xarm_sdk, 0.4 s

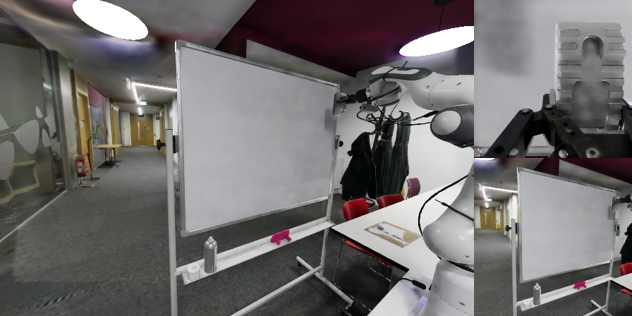R 604 -300 856, 99 -1 -16, 1 100 0, 56. Camera -37 808 639, 86 -50 -14, -50 -87 4
arm.set_servo_cartesian([604.5, -300.2, 855.8, 179.3, 80.9, 178.6])
arm.set_gripper_position(538)

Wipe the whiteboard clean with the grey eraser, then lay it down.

arm.set_servo_cartesian([612.2, -310.8, 835.9, 179.8, 79.3, 178.1])
arm.set_gripper_position(154)
